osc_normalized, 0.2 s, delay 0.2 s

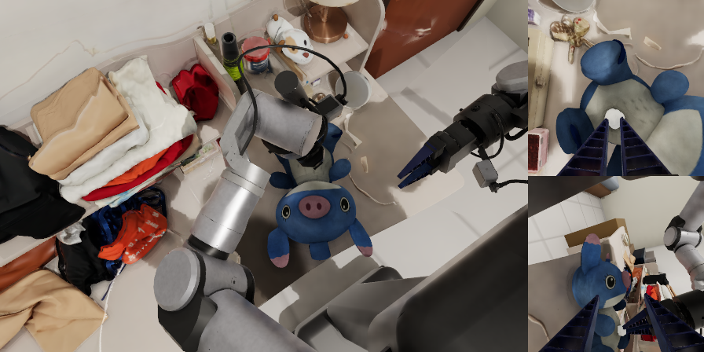R 198 -131 193, -9 96 -26, 23 28 93, 59. L 378 -27 133, 3 -41 -91, -100 -9 1, 16. Camera 172 228 854, 27 -18 -94, -55 -83 0

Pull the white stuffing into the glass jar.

[0.000, 0.000, 0.000, 0.000, 0.000, 0.000, -0.16, 0.007, 0.019, 0.131, 0.000, 0.000, 0.000, 1.00]
